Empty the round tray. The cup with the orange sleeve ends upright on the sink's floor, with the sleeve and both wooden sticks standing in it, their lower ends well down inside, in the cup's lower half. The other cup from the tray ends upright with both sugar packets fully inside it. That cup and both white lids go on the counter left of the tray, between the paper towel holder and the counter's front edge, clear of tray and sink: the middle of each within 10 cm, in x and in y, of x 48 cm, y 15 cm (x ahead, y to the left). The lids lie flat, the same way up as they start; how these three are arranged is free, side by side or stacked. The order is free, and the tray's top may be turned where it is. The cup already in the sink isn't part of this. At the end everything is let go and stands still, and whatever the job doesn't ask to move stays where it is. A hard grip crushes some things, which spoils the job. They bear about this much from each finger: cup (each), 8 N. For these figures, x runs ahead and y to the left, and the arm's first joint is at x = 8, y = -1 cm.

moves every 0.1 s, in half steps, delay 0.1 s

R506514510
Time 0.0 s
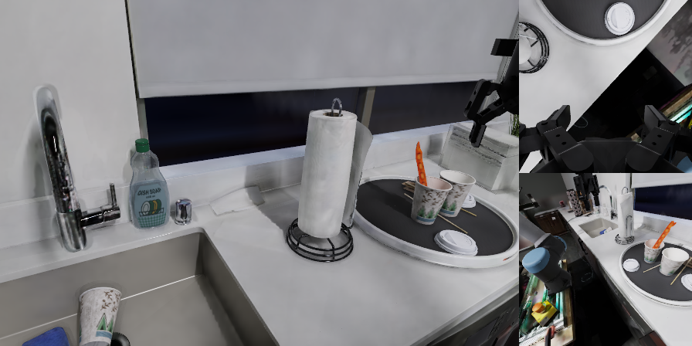C524 R602540366501600502594500466085

R512528520
R525560541
R535582557
R544608573
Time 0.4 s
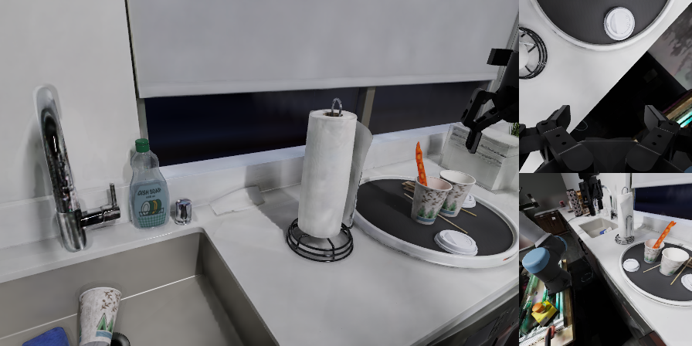C524 R604546371501600503594500466085

R548616577496500502500
R550622579
R550620577
R548620577
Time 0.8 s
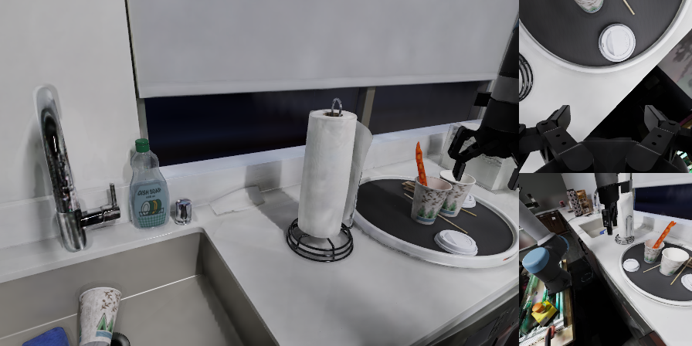C524 R613566386500600502594500466085

R548622577
R546612571
R541602563
R529574543
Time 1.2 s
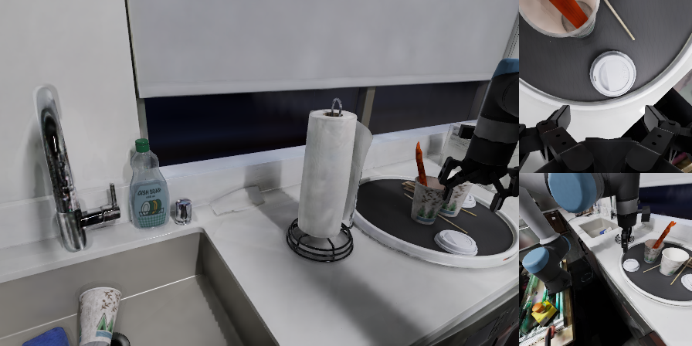C524 R622586401500600502594500466085

R519554528496500500500
R508526510
R504514502
R500504496
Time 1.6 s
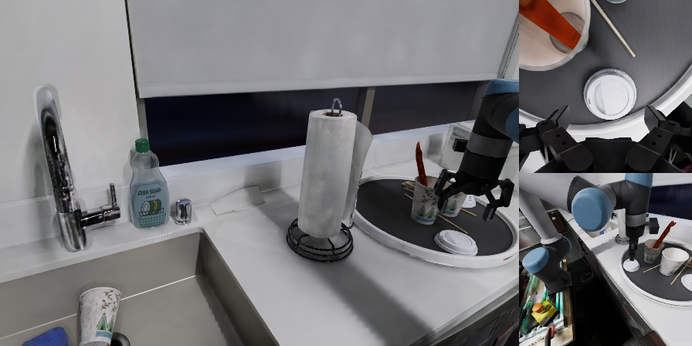C524 R625595406501600501594500466085

R500504496
R500504496
R500504496
R500504498
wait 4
R504520496
R506538494
R506568494
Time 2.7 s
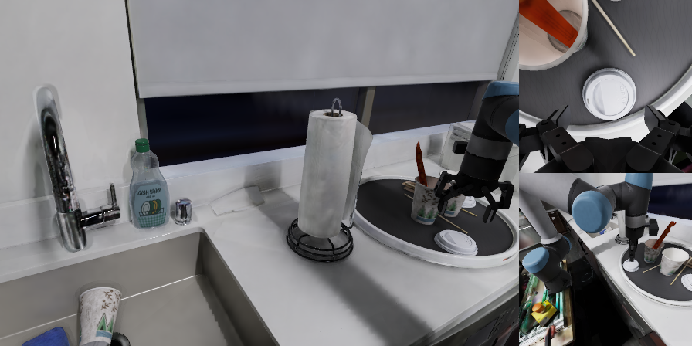C524 R625597405500600500594500466085

R506584496
R502574498
R502552498
R500522500
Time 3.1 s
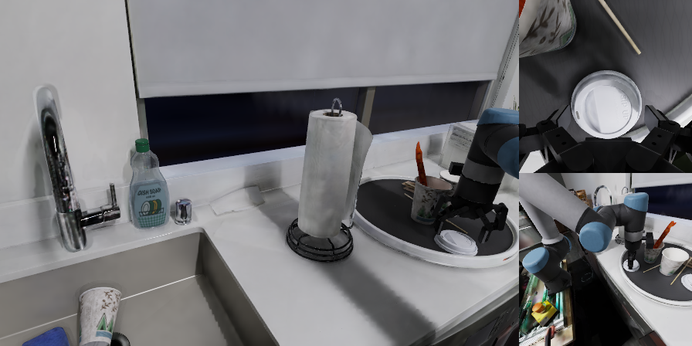C524 R626610405500600500594500466085

R500510500
R498500500500500502472
R498500500500500502472
R500500500500500500473
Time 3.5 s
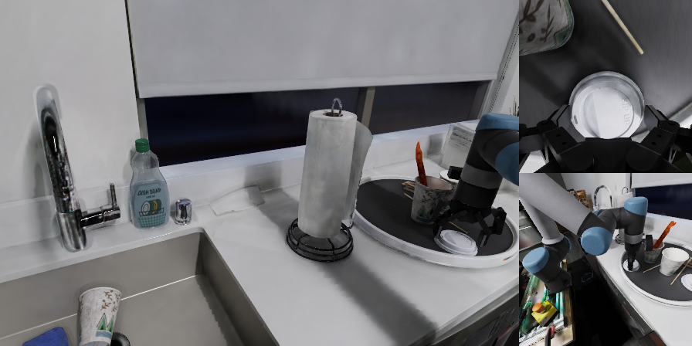C524 R626612405500600500594500466077

R500496500498500500487
R498498498498500500489
R498498500500500500489
R498496500500500500489
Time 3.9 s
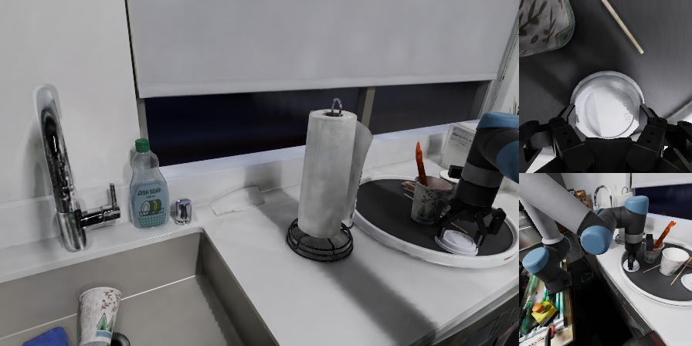C524 R626611405500600500594500466068

hold
hold
hold
hold
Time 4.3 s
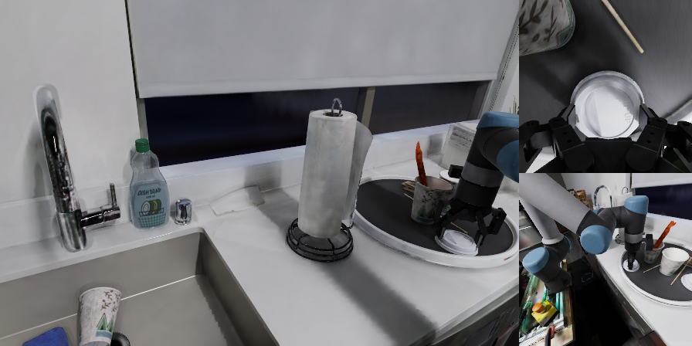C524 R626611405500600500594500466068

R502476504
R506456506
R486426492
R461414477
R415430448
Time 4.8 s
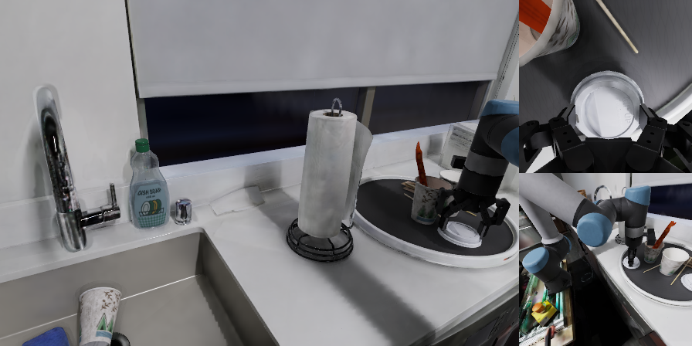C524 R625603404500600499594500466068

R388456430
R368482417
R370486417
R368496415
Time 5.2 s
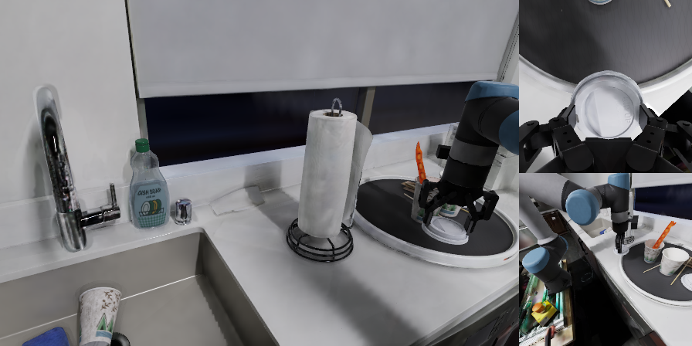C524 R608595393500600500594500466068

R368500415
R368510415
R370514417
R372524417
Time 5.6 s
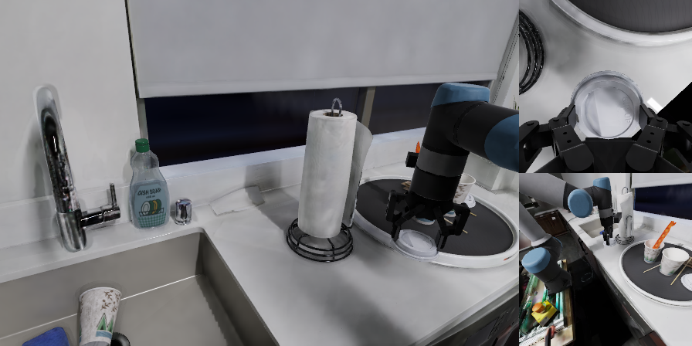C524 R581595377500600500594500466068

R372530417
R374542417
R376548419
R409568440
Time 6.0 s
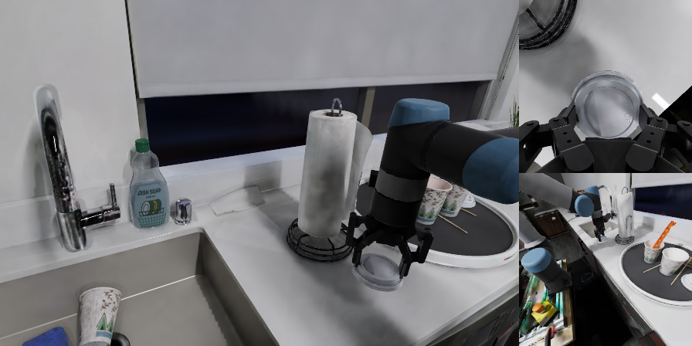C524 R561600363500600500594500466068

R441580461
R480570486
R494550494
R504524500500500500517
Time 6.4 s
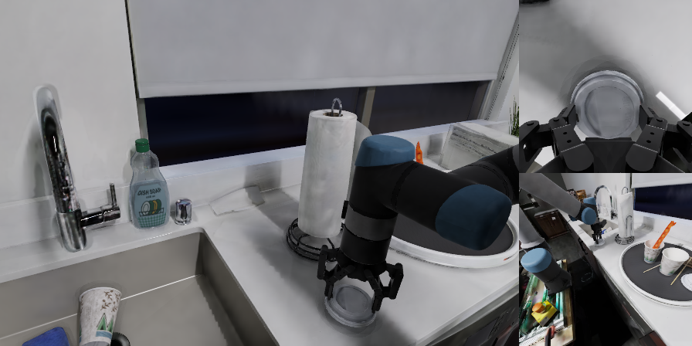C524 R548613355500600500594500466068

R502512498500500500517
R502502500500500500517
R502502500500500500509
hold
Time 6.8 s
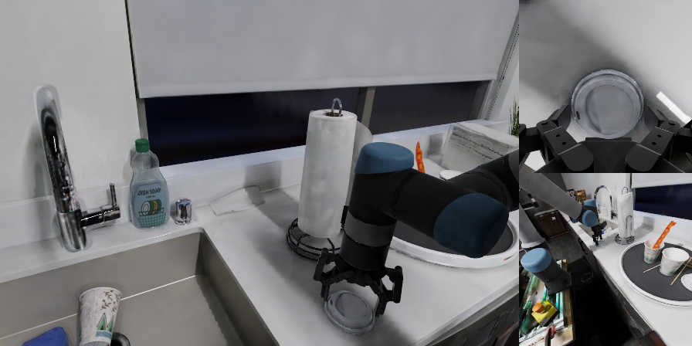C524 R548615355500600500594500466085

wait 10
R498478496
R494458494
R516430516
R539416539
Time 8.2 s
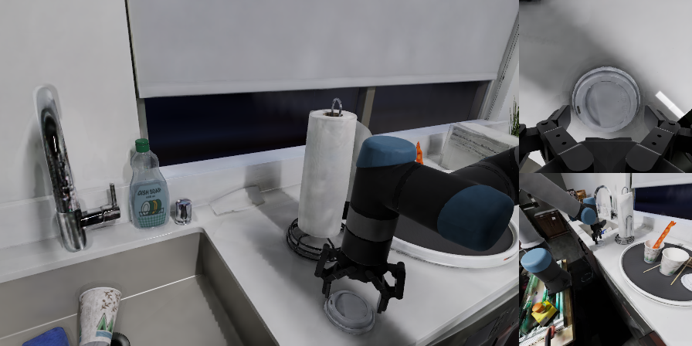C524 R548612355500600500594500466085

R567402565
R576398574502502500500
R588408584
R594418586
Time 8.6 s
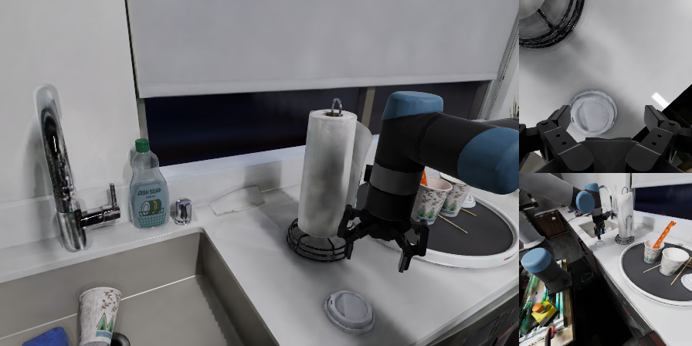C524 R560595366500600500594500466085

R604434590
R608442592502502500500
R612456592
R614462592
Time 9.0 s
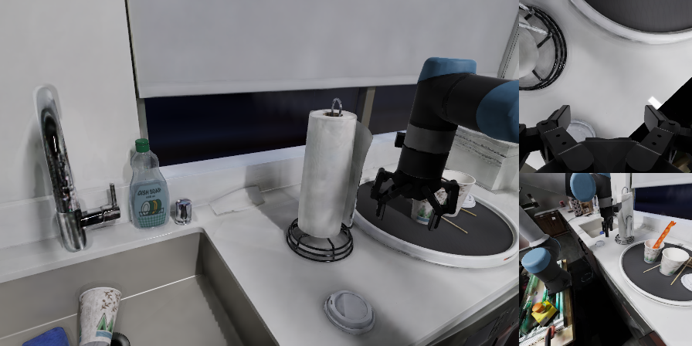C524 R579584382500600500594500465085

R614470594
R614474598502502500500
R608478600
R606480604500504500500
